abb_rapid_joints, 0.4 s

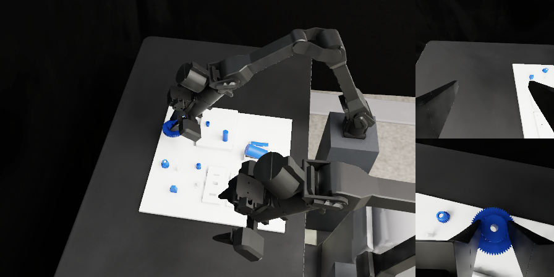R joints 12 118 87 -19 1 1, 527 -137 81, 63 12 -77, 19 -98 0, 29. L joints 0 69 74 -44 1 -1, 352 249 284, 78 -1 -63, 0 -100 2, 86. Camera 321 694 1096, 8 -61 -79, -99 -13 0
T_ROB_R: MoveAbsJ [12.3,118.3,86.9,-18.7,0.8,0.8], vmax, fine, tool0;
T_ROB_R: g_MoveTo 28.7;
T_ROB_L: MoveAbsJ [0.5,69.0,74.1,-43.8,1.0,-0.8], vmax, fine, tool0;
T_ROB_L: g_MoveTo 86.0;

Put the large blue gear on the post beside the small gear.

T_ROB_R: MoveAbsJ [24.8,121.0,85.3,-14.4,2.0,2.2], vmax, fine, tool0;
T_ROB_R: g_MoveTo 21.5;
